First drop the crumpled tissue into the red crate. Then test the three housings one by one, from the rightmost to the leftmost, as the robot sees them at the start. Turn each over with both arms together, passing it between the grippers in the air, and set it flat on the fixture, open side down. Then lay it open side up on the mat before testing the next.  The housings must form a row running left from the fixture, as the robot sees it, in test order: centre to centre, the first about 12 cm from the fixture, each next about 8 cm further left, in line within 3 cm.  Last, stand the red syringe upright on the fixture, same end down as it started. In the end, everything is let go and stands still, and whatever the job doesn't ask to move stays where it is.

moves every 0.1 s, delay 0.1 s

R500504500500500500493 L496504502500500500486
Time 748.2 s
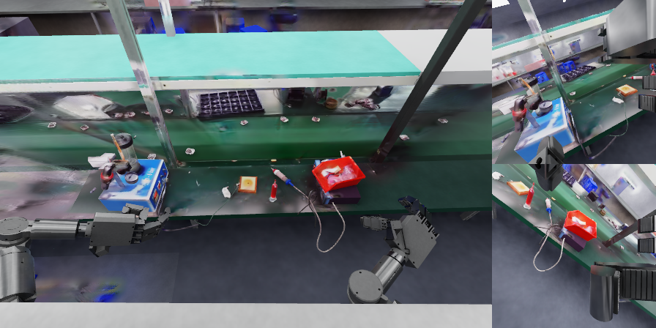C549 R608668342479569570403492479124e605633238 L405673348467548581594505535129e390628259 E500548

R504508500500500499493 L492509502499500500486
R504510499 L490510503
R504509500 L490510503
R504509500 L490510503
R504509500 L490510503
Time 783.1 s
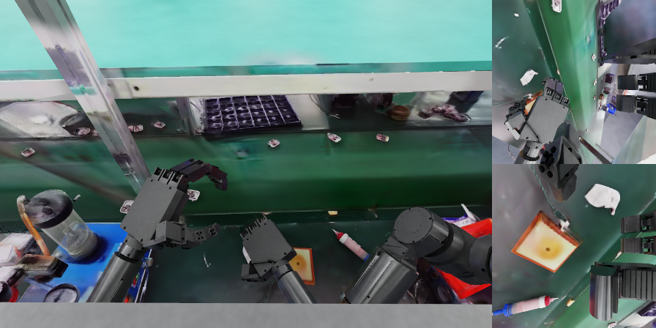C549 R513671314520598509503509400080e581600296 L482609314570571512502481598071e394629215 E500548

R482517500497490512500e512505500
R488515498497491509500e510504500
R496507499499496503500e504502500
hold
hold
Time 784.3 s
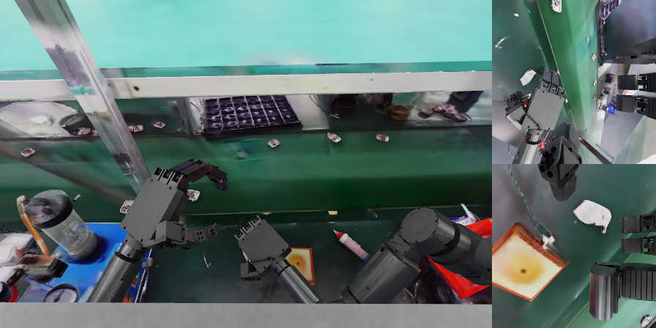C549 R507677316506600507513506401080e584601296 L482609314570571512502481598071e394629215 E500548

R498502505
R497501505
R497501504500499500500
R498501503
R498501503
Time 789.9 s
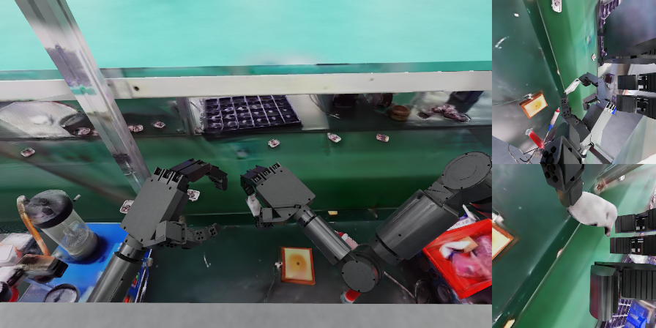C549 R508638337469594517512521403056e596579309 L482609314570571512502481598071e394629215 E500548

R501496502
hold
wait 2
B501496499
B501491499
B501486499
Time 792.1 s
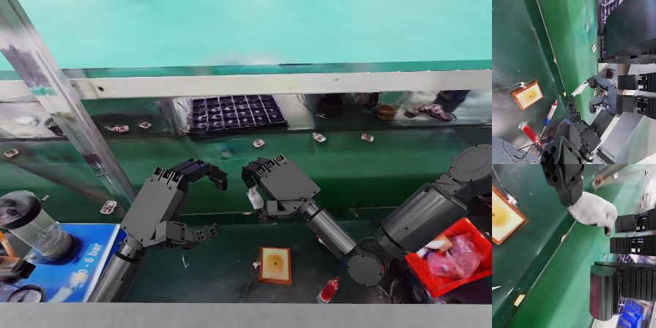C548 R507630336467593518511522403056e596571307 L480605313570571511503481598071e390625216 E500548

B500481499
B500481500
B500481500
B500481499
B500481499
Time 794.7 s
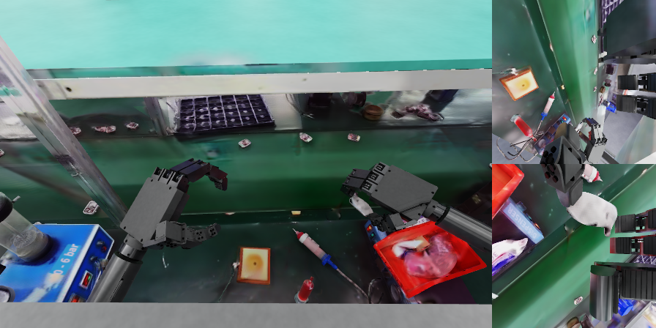C548 R594639334501597523533521408056e640547298 L483605316570571511504481598071e393625218 E500548

R577501451490503496500e539481463
R558499453492503498500e531487467
R539500461493503499500e521491474
R521500477496502500500e512495484
R508500492e505499494
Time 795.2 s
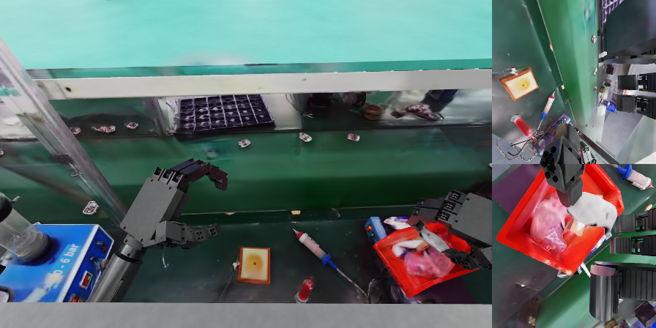C548 R622639312505600508529506405056e655540283 L483605316570571511504481598071e393625218 E500548

R501500498
hold
hold
hold
R500500500500500500526
R500500500500500500526
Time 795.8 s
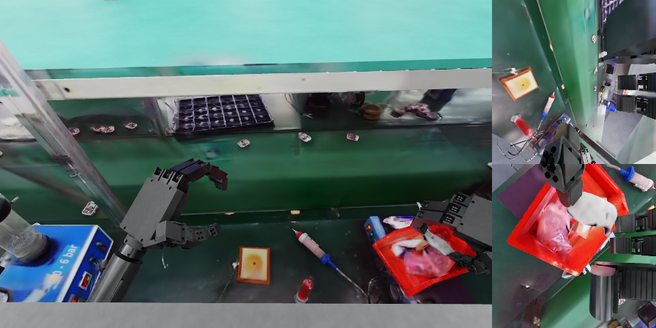C548 R622639312505600508530506405067e656539282 L483605316570571511504481598071e393625218 E500548

R500500500500500500509
hold
hold
hold
R500496500
R500492500
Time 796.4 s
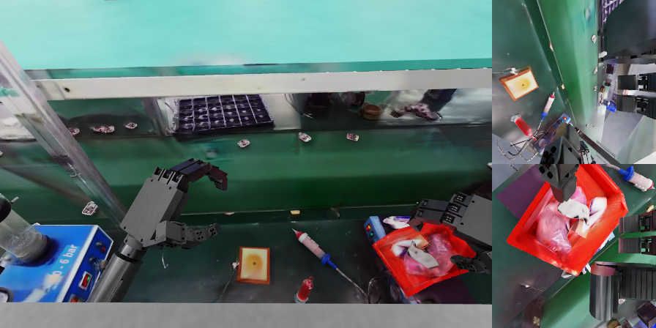C548 R622638312505600509530507405076e656539282 L483605316570571511504481598071e393625218 E500548

R500495501
hold
hold
hold
L498504507501498502500e500501505
L490517528504494509500e507504510
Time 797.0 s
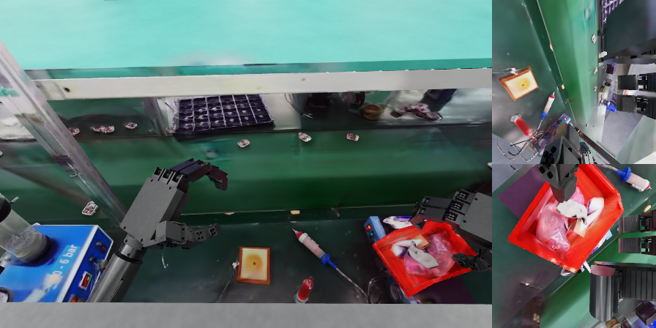C548 R622636313505600509530507405076e656537281 L483606316570571512503481598071e394626219 E500548

L478532553506489518500e518506515
L462544573506483526500e527507522
L445553585503480530500e533507528
L429561587498478531500e536504533
L415564580493478530500e538501537
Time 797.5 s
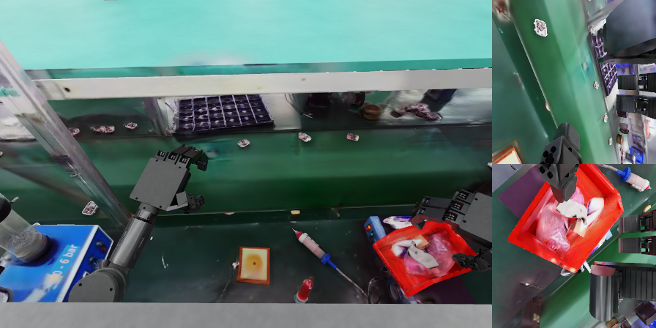C548 R622636313505600509530507405076e656537281 L458633356520593531484472595071e407628232 E500548

L411567563488479527500e537497538
L417568542483482524500e535494536
L431565522481486518500e531491533
L450558506482490512500e525491527
L470544498485493506500e520491520
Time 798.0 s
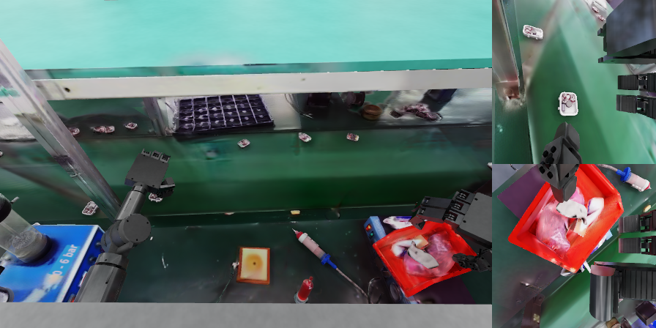C548 R622636313505600509530507405076e656537281 L420665376476597504465487593071e423626248 E500548

L486527496491496501500e512494512
L495509498497499501500e503498504
hold
hold
hold
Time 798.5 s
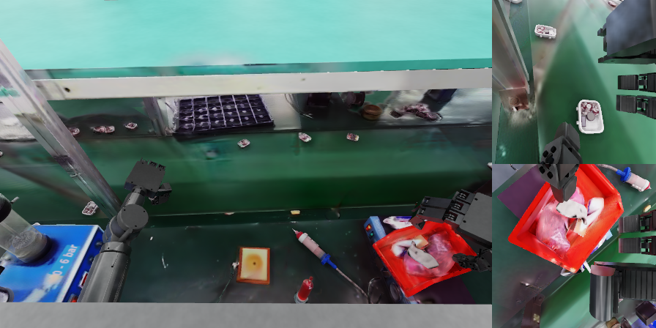C548 R622636313505600509530507405076e656537281 L415675375473596492461497592071e427624253 E500548

hold
L499501502
L498503503
L497503503
L497503503
L498502502
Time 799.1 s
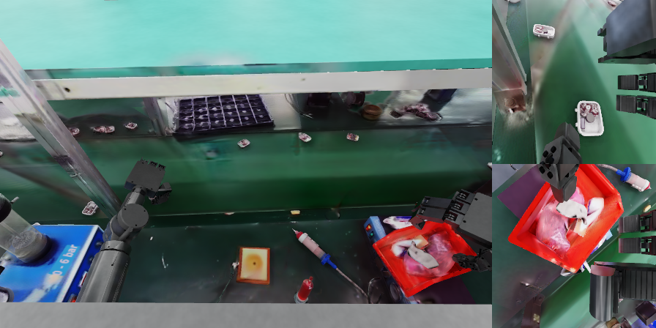C548 R622636313505600509530507405076e656537281 L414676376473596492461497592071e426624254 E500548

L499501501
L500502501
L500503500
L500503500
L499503500
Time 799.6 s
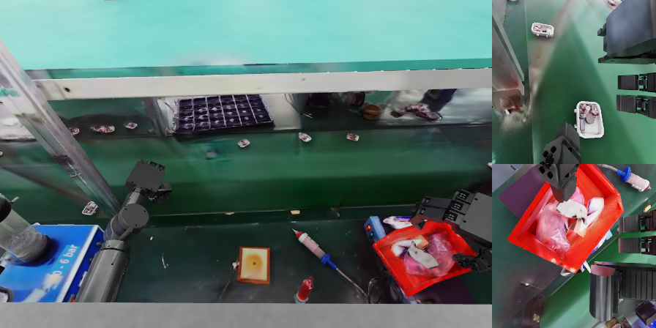C548 R622636313505600509530507405076e656537281 L414677376473596492461497592071e425624255 E500548

L500502500
L500502500
L500503500
L500503500
L500502500
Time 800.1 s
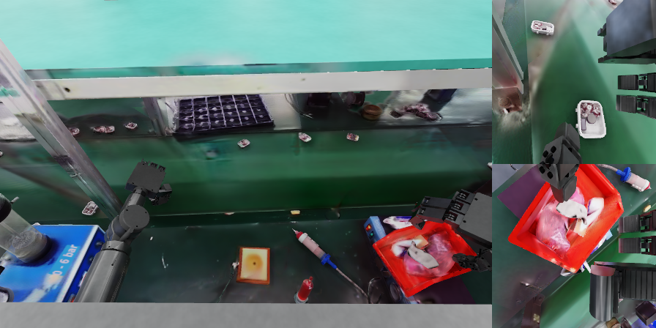C548 R622636313505600509530507405076e656537281 L414678376473596492461497592071e424625255 E500548

L500502500
L499503500
L499503500
hold
hold
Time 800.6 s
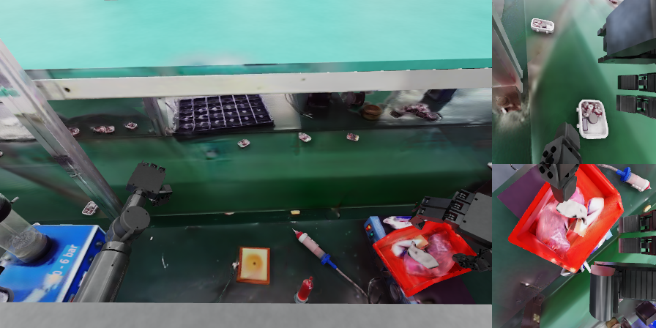C548 R622636313505600509530507405076e656537281 L413679376473596492461497592071e423625255 E500548

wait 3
L501507500
L501512500
L500509500
L499506500500501500488
L500506500500501500488
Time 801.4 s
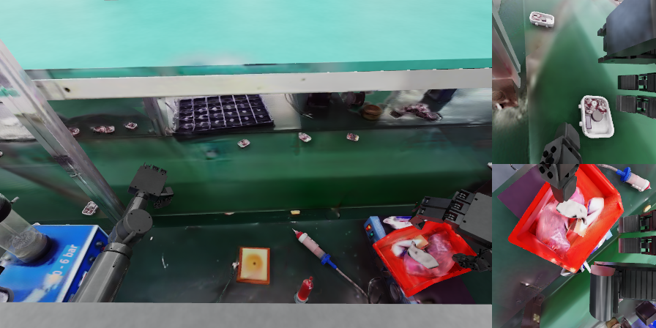C548 R622636313505600509530507405076e656537281 L414683376473596492462497592057e420625256 E500548

L499506500500500500496
L500504501500500500494
L500503500500500500493
L500502500500500500492
L500501500500500500489
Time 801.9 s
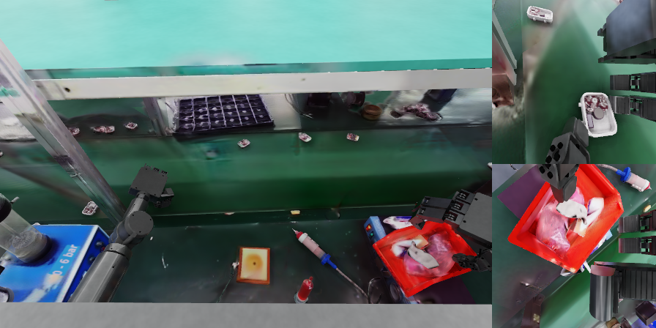C548 R622636313505600509530507405076e656537281 L414685377474596493462496592042e417626257 E500548

L500500500500500500490
hold
L500501500500500500505
hold
hold
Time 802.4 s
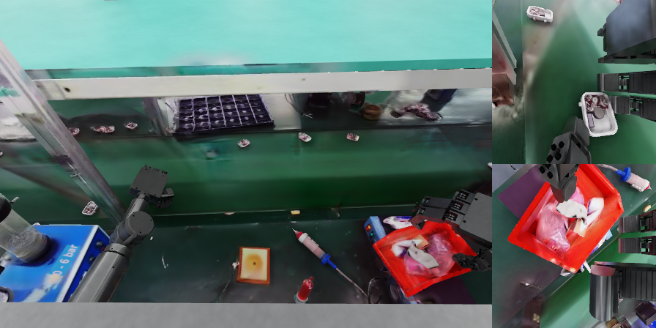C548 R622636313505600509530507405076e656537281 L414685377474596493462496592033e417626257 E500548

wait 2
L500499500
L500497500
L500492500
L500487500
L500486500
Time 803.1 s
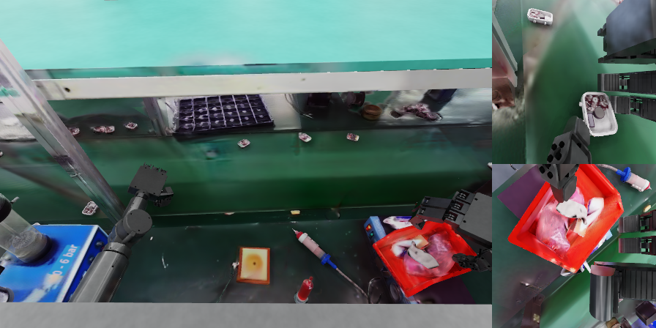C548 R622636313505600509530507405076e656537281 L414682377474596493462497592033e419625256 E500548

L501487499
L501487499
L500488500
L500493500500500500505
hold
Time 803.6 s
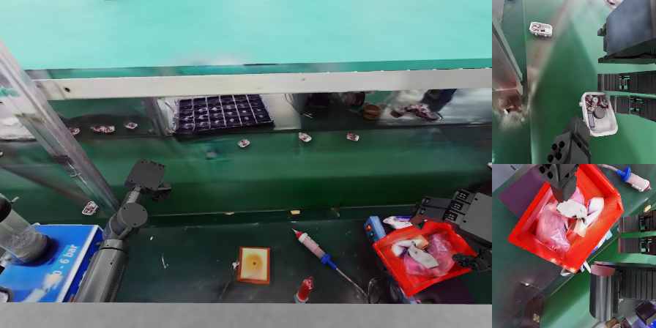C548 R622636313505600509530507405076e656537281 L414675377474596493462497592033e425624255 E500548

hold
hold
hold
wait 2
R497501502499501501500e499500502
R487502509497502504500e495502507
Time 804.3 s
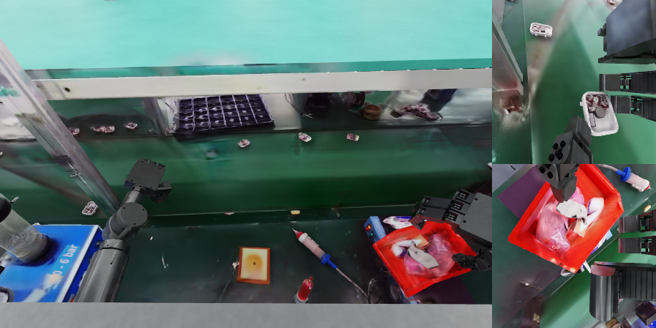C548 R622636313504600508529506404076e655538283 L414675377474596493462497592033e425624255 E500548

R474504516495504507500e491505513
R460506522492506511500e486508519
R445507526489508515500e481512524
R432507524486510519500e478517526
R419506520481511523500e474521528
